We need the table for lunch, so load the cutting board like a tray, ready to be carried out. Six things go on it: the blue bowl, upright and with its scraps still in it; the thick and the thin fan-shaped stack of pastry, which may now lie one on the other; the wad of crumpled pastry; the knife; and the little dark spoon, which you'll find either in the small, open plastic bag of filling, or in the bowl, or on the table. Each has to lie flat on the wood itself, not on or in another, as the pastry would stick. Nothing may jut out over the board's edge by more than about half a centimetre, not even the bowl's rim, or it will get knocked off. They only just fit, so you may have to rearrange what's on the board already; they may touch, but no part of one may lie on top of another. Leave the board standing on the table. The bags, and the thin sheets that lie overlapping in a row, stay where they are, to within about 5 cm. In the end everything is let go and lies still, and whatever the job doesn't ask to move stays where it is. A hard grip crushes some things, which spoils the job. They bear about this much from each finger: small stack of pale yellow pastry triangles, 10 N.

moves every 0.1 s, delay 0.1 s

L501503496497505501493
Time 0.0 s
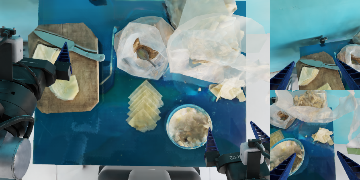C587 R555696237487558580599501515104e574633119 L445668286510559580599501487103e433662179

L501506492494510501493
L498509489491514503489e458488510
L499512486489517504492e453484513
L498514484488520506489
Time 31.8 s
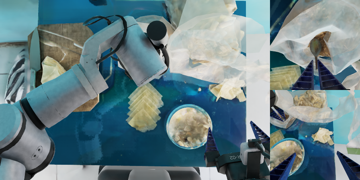C587 R555696237487558580599501515104e574633119 L506713278509599509569487572009e448629234

L500501499500500500495
L500501499500500500495
L500501500500500500495
L500501500500500500495
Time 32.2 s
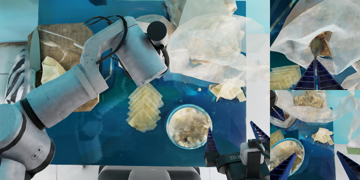C587 R555696237487558580599501515104e574633119 L506713278509599509569487571006e448629234

L500500499500500500506
L499500499
hold
hold
hold
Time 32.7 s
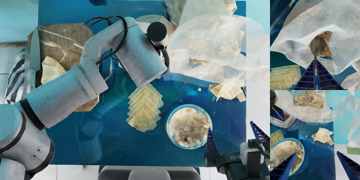C587 R555696237487558580599501515104e574633119 L506713278509599510569487571006e448628234

L500494499
L501488497
L505475495
L507465494
L508452492
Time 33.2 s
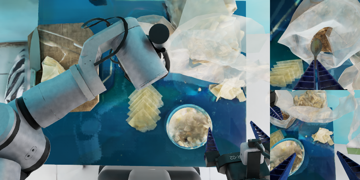C587 R555696237487558580599501515104e574633119 L506706275508599509568488572006e445626235

L508444490
L490449499503505501500
L469460508505508504500
L451478514506510506500
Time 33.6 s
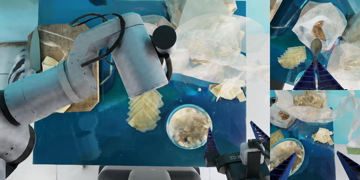C587 R555696237487558580599501515104e574633119 L500687274505599511572489568006e437620237

L448488515506512505500
L443496515505511506500
L444498515506511506500
L444500516507511505500
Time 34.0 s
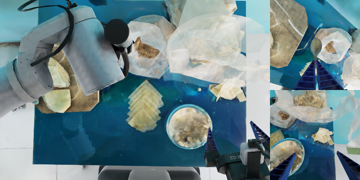C587 R555696237487558580599501515104e574633119 L473685280498598519585491552006e420615233

L444502516507511505500
L444504515507511505500
L444505515507511505500
L445509515507511504500
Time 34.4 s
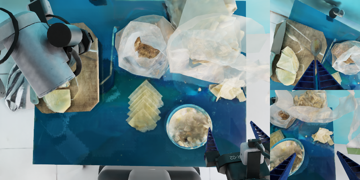C587 R555696237487558580599501515104e574633119 L452687285495596528592494538006e407613227

L448513515507510504500e472503476
L464520509504506503500e485510482
L481525505502503501500
L494514504
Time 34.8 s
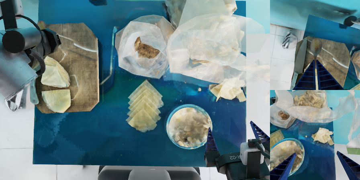C587 R555696237487558580599501515104e574633119 L436696289494594534596496527006e399614219

L499504502
L502497503
L502497503
L502497503
L502497503
L502497503
